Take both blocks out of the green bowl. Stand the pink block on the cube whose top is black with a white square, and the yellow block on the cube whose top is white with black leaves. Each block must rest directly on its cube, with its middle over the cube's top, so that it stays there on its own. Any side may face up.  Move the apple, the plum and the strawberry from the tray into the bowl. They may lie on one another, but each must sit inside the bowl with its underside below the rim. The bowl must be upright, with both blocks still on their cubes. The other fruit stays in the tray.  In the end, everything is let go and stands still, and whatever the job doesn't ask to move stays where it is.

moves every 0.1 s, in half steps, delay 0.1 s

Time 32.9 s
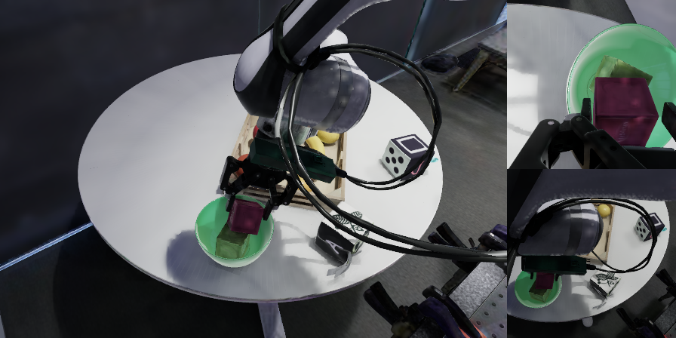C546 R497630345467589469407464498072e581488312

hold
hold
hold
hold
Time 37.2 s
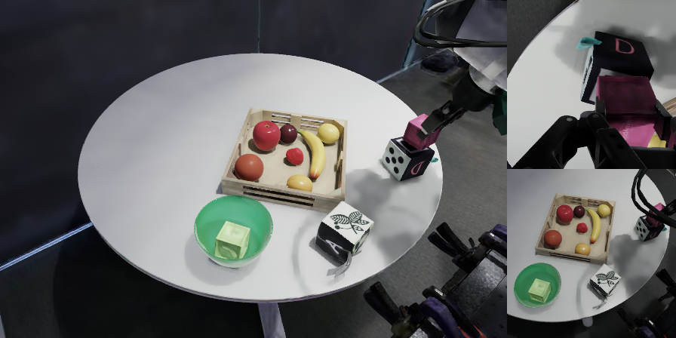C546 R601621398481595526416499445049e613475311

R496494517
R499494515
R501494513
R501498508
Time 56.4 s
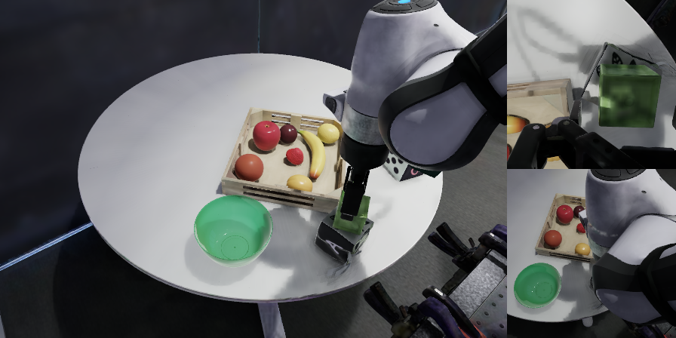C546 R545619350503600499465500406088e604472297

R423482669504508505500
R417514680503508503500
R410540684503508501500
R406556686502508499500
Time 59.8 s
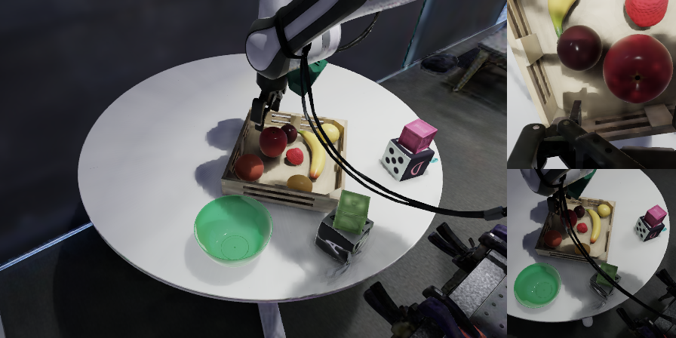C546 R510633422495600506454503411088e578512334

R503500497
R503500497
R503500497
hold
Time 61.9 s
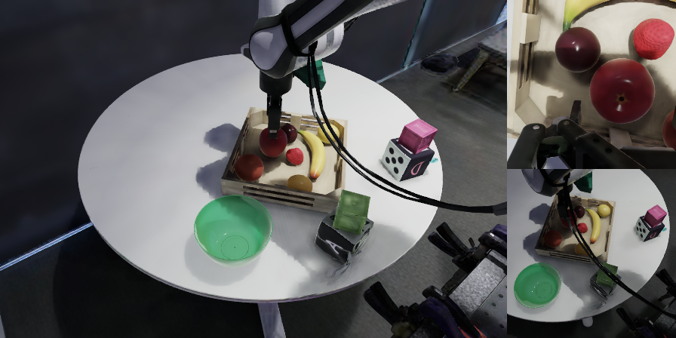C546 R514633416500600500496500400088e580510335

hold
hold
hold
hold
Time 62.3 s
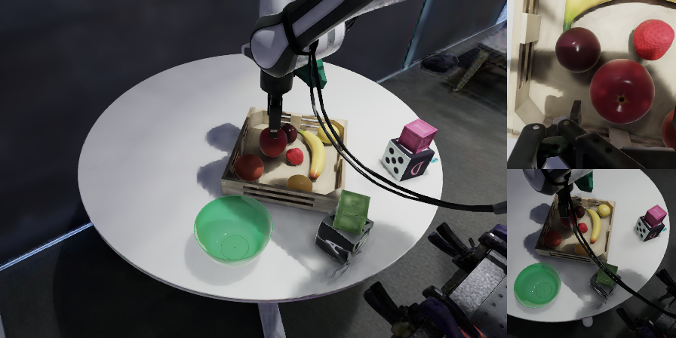C546 R514633416500600500497500400088e581510336

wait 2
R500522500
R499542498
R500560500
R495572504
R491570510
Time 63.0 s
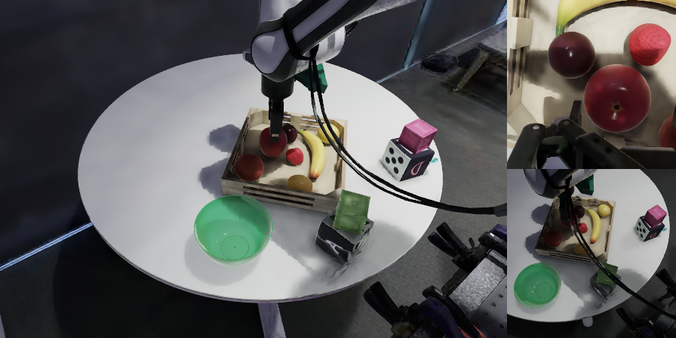C546 R515638414501600498497498400088e580512336

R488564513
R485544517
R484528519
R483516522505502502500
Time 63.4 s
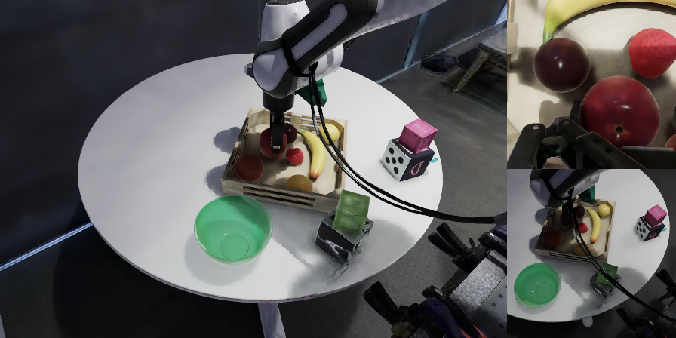C546 R516644413501600498497498400088e580515338

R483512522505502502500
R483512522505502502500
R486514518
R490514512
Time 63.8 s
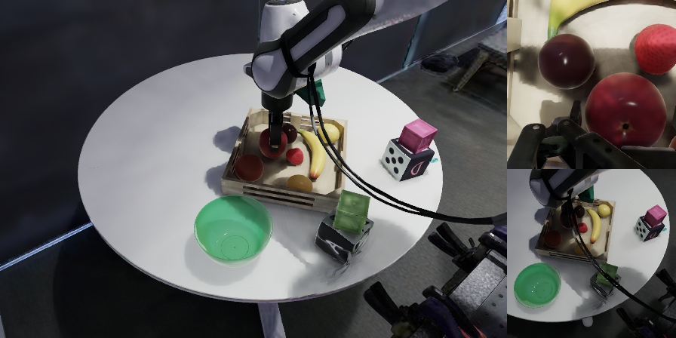C546 R514644415500600499497499400088e579516338

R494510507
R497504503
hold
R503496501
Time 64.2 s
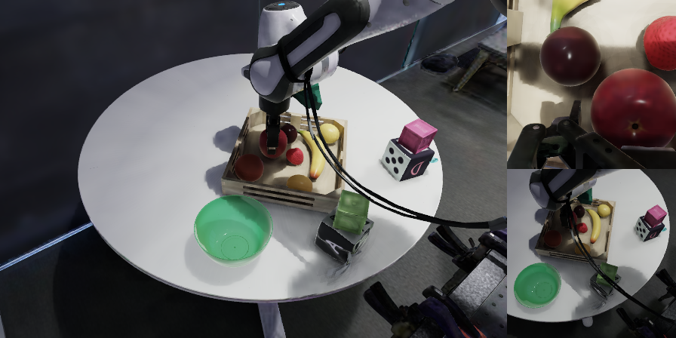C546 R513646416500600500496500400088e578518338

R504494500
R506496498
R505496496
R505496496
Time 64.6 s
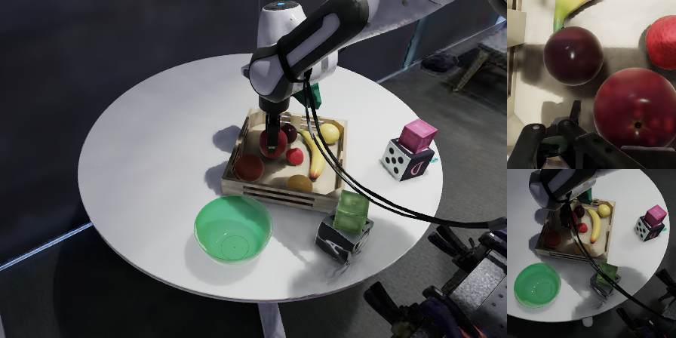C546 R513646416500600500496500400088e578518338

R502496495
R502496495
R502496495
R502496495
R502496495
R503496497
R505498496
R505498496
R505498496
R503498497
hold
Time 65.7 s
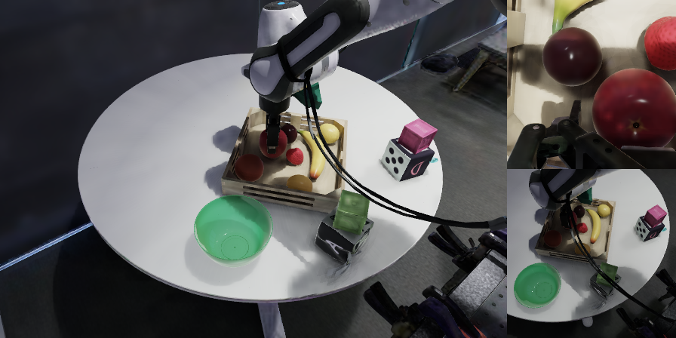C546 R513646416500600500496500400088e578518338

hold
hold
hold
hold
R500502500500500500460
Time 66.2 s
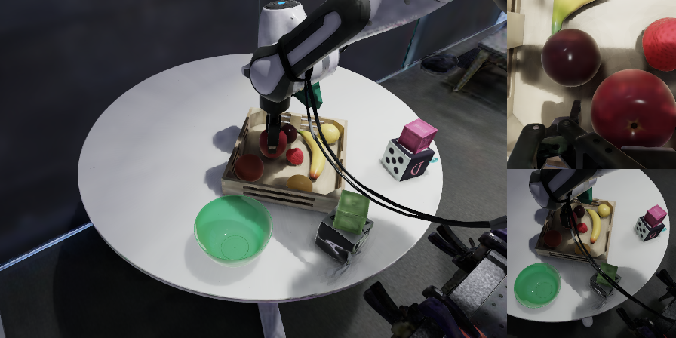C546 R514646416500600500496500400088e578518338

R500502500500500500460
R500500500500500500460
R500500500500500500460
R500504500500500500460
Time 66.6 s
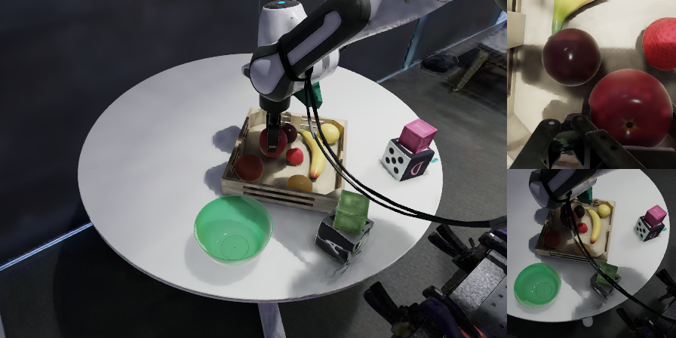C546 R514645416500600500496500400071e578518338

R500502500500500500460
R500502500500500500460
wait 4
R499478498
R499452498
R493410471499500498490
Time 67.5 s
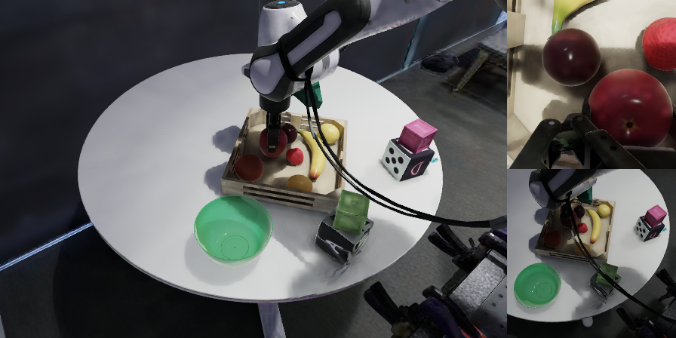C546 R513645416500600500496500400071e579515337

R489374444500498496490
R479376395499498492490
R472390354498496490490
R469422325498496490490
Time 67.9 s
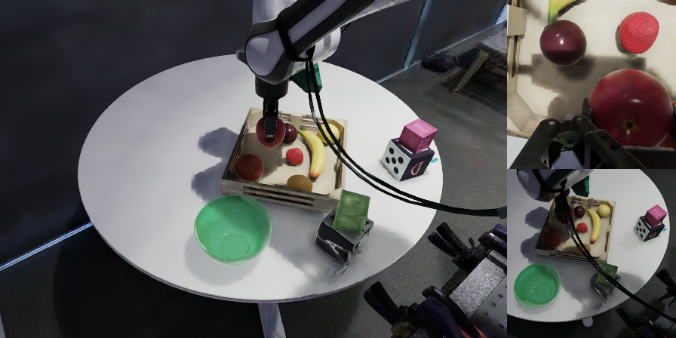C546 R510629407502600500497500400071e579506330

R471446314500496489490
R476460314500498489490
R476464321500498489490
R476464325501498491490
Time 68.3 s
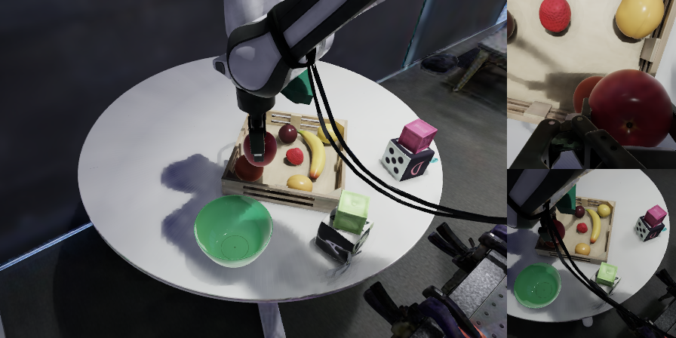C546 R503624379509600499498500400071e578495318

R473464328501498491490
R473472335501496491490
R473480341501496491490
R480496381502498493490
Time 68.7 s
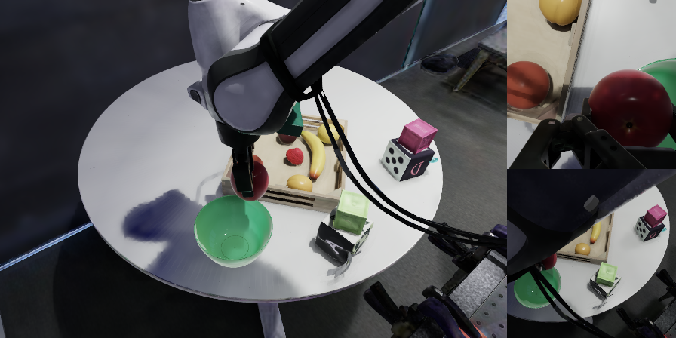C546 R498621352514599500500500400071e577489308

R487510417
R494510462
R496504491
R493498505
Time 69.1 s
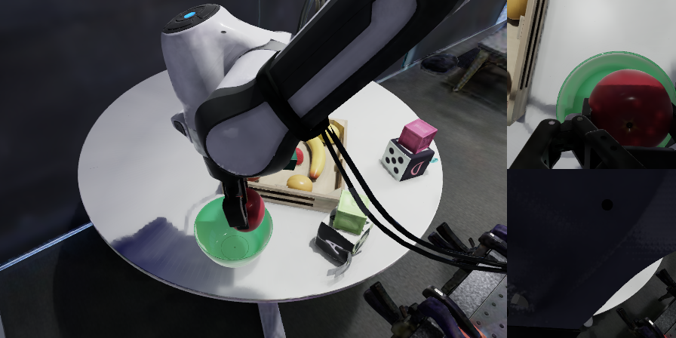C546 R498623341517599500500500400071e576488304

R490494506
R490494506
R490494506
R489494504
R491494504
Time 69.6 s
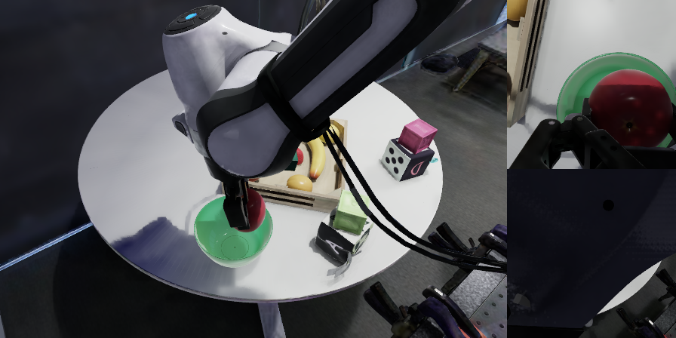C546 R497623342516599500500500400071e576488304

R494496500
R495498498
hold
hold
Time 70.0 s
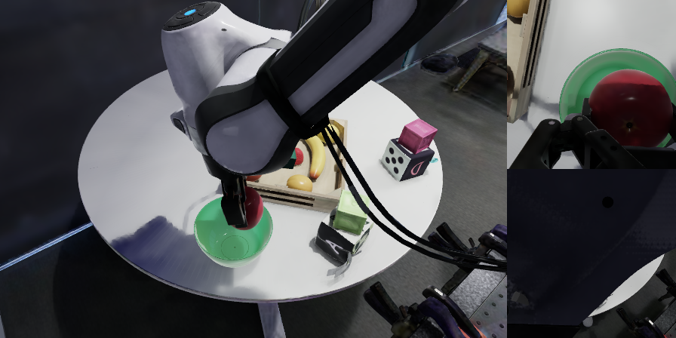C546 R496622342515599501500501400071e576488304

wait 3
R500526500
R498552501
R497582499
R497606499
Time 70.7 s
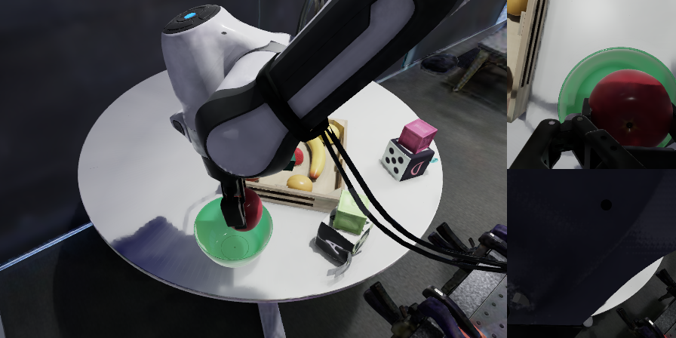C546 R496624342515599501501501400071e575489305

R498608501
R499600503
R496578506
R493558509
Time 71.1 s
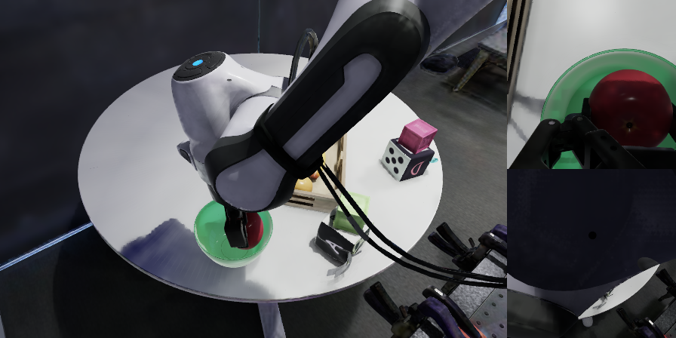C546 R497639340515599500501500400071e570495307

R492536512
R492522512
R494514511
R495510510
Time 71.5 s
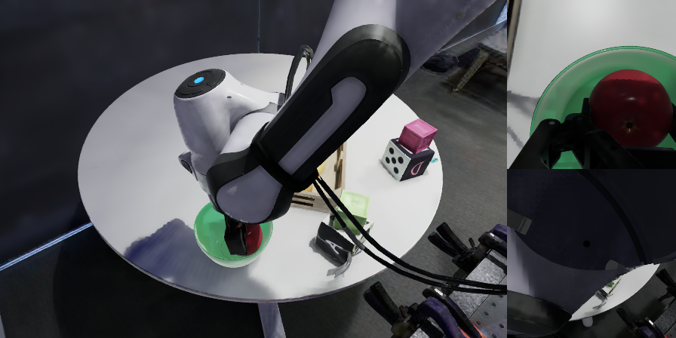C546 R496643341515599500501500400071e568498309

R499510509
R500510504
R498506501
R499504498
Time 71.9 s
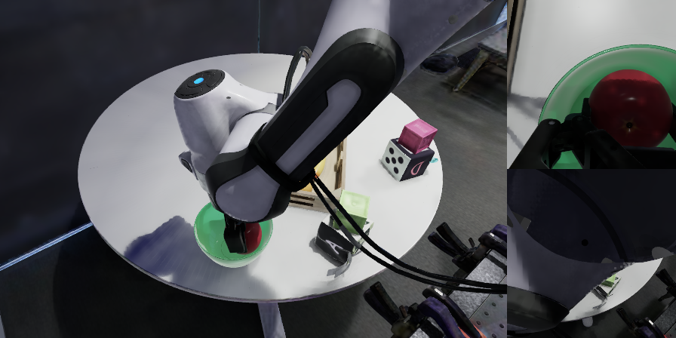C546 R496644342515599500500500400071e568499309

hold
hold
hold
hold
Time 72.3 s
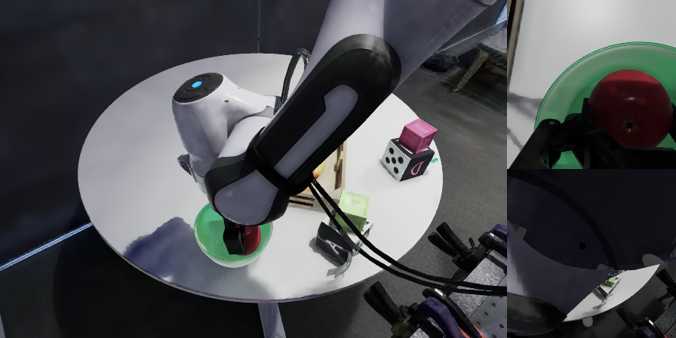C546 R496644342515599501501500400071e567500309

hold
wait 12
R501496497497500499514
R501496497497500499509
R501496497497500499509
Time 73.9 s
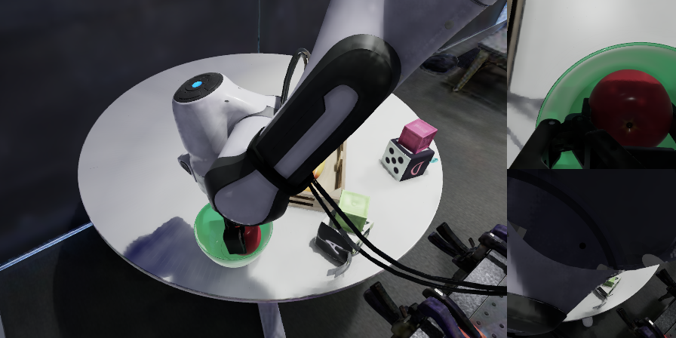C546 R496644342515599501500501400077e567500308

R501498497
hold
hold
hold
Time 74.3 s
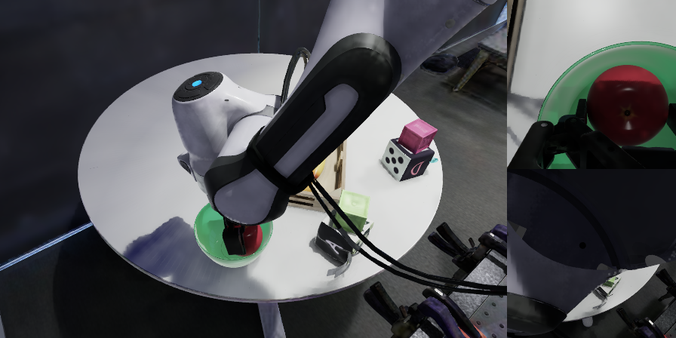C546 R496644342515599501500501400080e567499308

hold
hold
hold
hold
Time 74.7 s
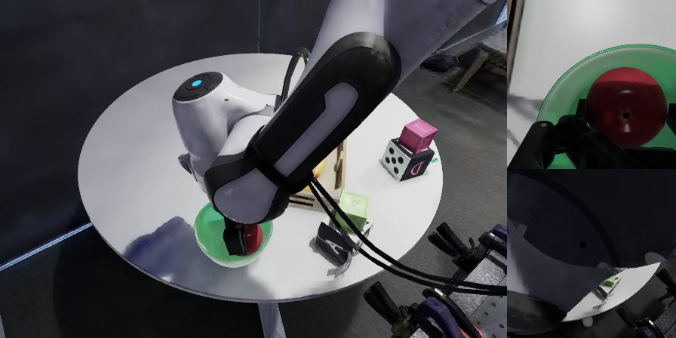C546 R496644342516599500500500400080e567499309

R498476501
R499456503503498501500
R511422528501496504500
R526396550502496506500
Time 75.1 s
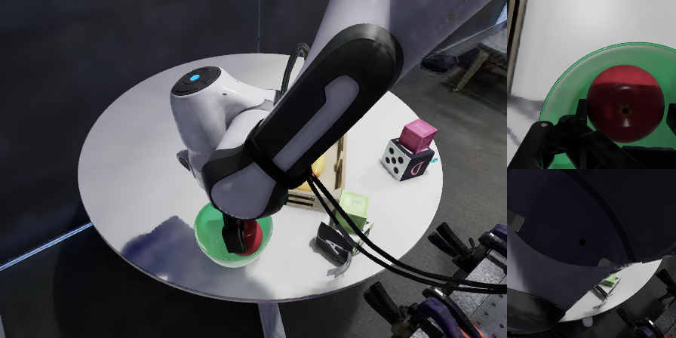C546 R495640343516599500501500400080e570497309

R554412591501494508500
R578438620499494509500
R594470638499492509500
R596490645499492509500
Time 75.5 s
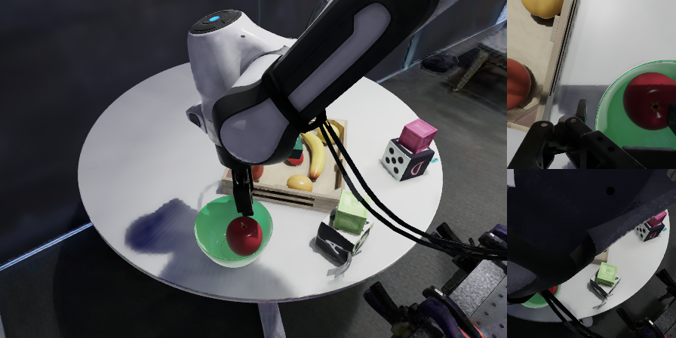C546 R503627359512599500504500400080e577491312

R588502646500490511500
R579504645501490513500
R573508646501490513500
R568514650503490514500
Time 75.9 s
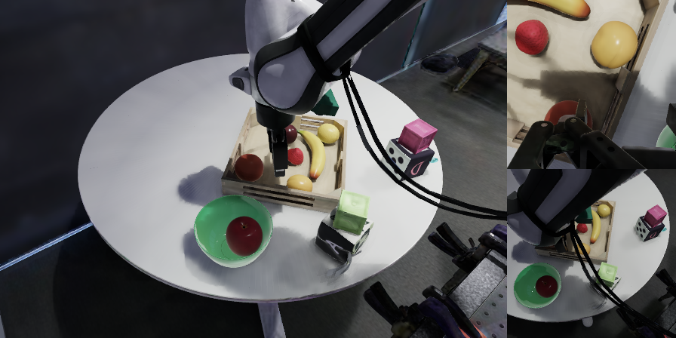C546 R518626382508600498508498400080e585491320

R558532647503490514500
R551554643502490512500
R528572607504492509500
R507582574503494507500
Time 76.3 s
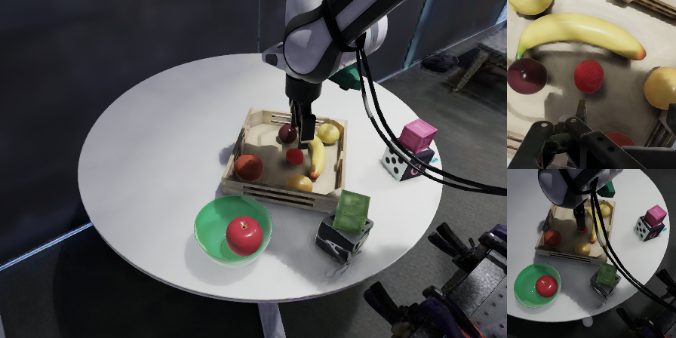C546 R530628402503600498512498401080e589494327

R487568539504496505500
R477548519504498505500
R475526514504498505500
R480514514504500505500
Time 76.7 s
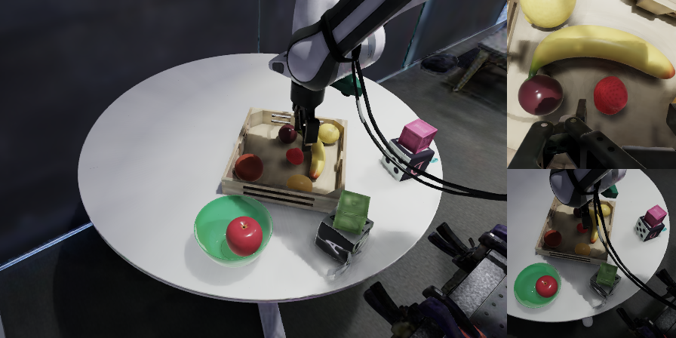C546 R531635405502600498513497401080e589499332

R486510514506500504500
R490512512
R493514509
R496514506
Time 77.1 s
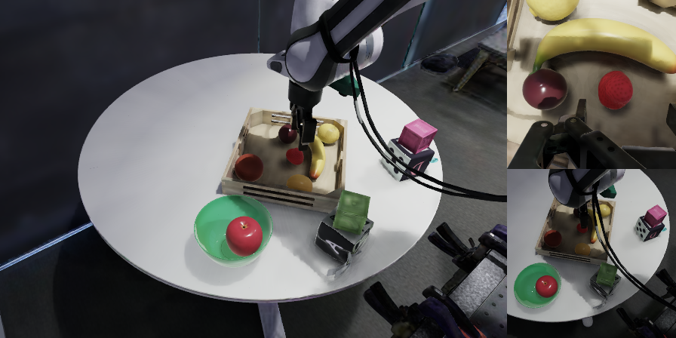C546 R529635406500600499513499401080e588499333

R497510503
R497504503
hold
hold
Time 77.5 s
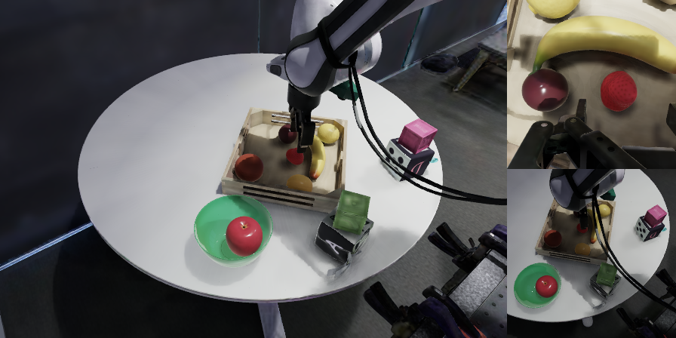C546 R529637407500600500513500401080e588500333

hold
R504498500
R506500500
R506500498
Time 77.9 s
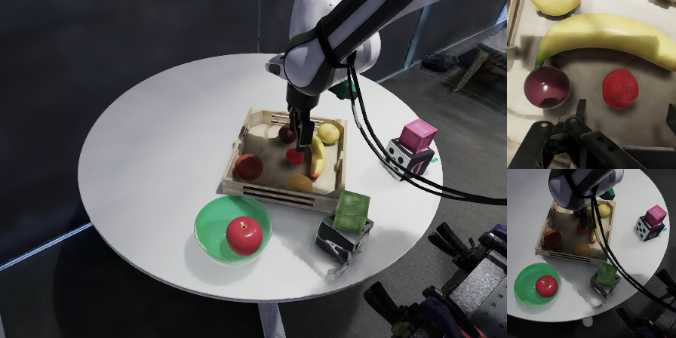C546 R528637407500600500514500401080e588501333

R504500499
hold
hold
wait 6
R501522497499500498486
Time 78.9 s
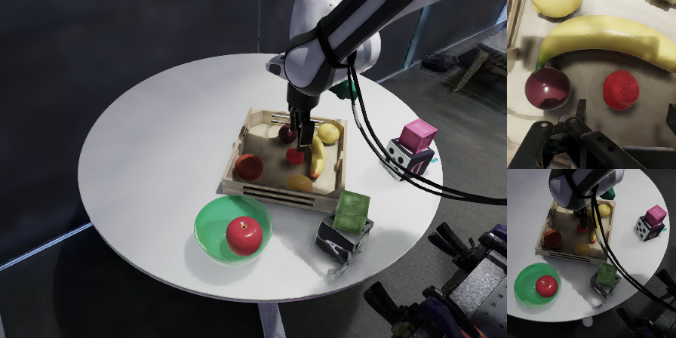C546 R529637407500600500514500401080e587501333

R499546498497500499486
R499564498499500498489
R497574503
R491568510
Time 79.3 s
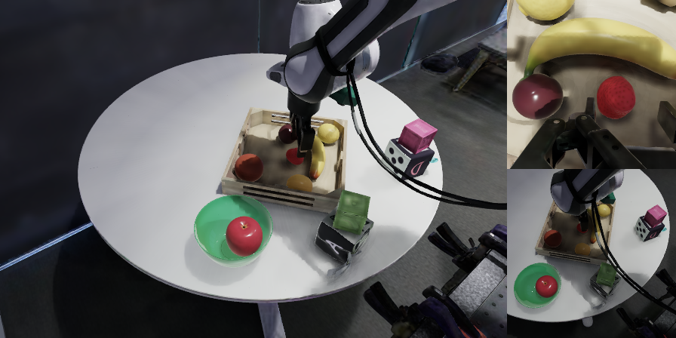C546 R530642405501600499514499401066e586503334

R489556515
R487534518
R487518518
R487506518
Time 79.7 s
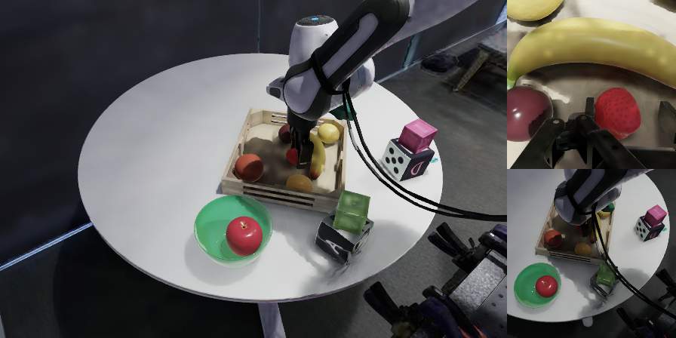C546 R530650405501600498514498401066e585507336

R489502515
R489502515
R491502514
R492504512
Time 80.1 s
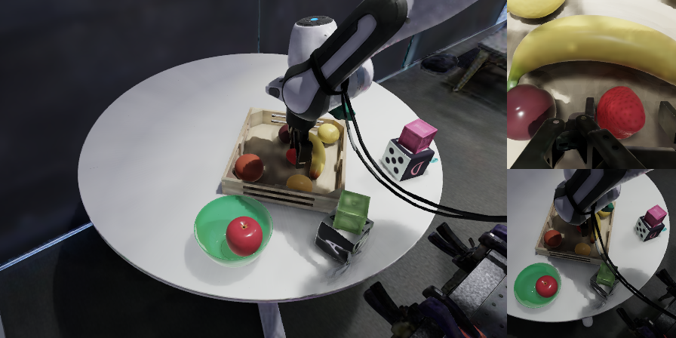C546 R529650406501600499514499401066e584508337

R495504508
R498504505
hold
hold
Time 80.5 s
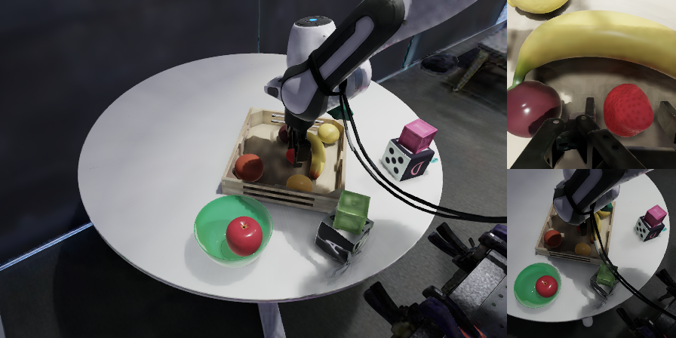C546 R528650407500600500514500401066e584509337

hold
hold
hold
R501498497498500501460
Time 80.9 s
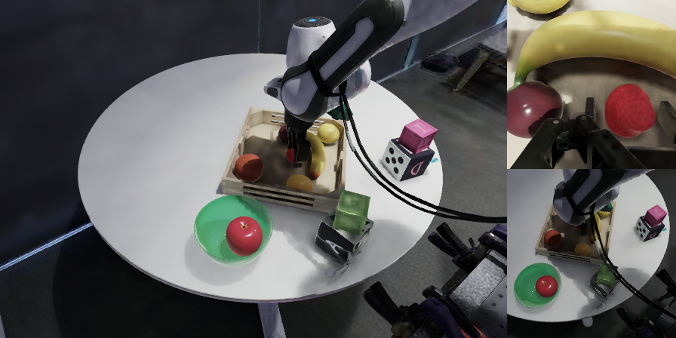C546 R528650407501600500514500401066e584509337

R501498497498500501460
R501498497498500501460
R501498497498500501460
R501498497498500501460
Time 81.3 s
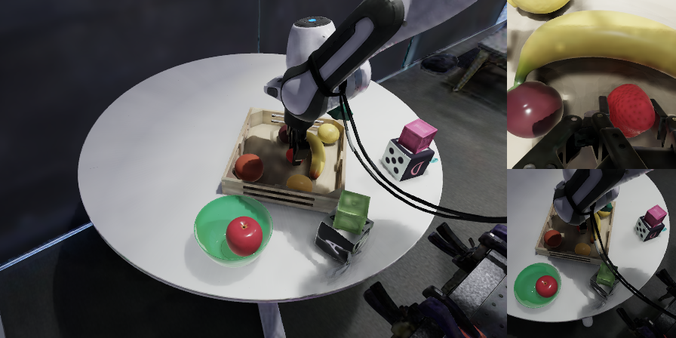C546 R528650407501600500514500401039e584509337

R503500497498500501461
R503500497498500501461
R503500497498500501461
R503500497
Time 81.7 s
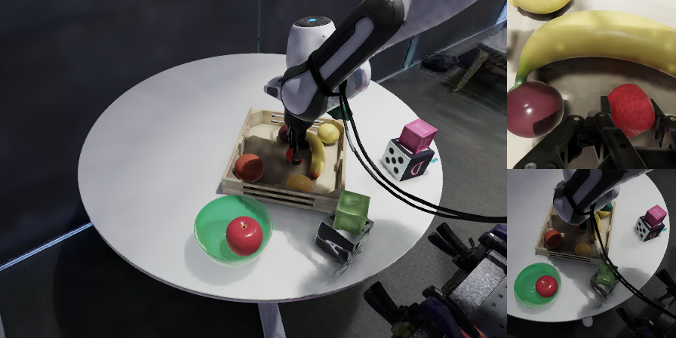C546 R528650407501600500514500401039e584509337

R500500496
R500500496
R500500494
R494476490
R490454485
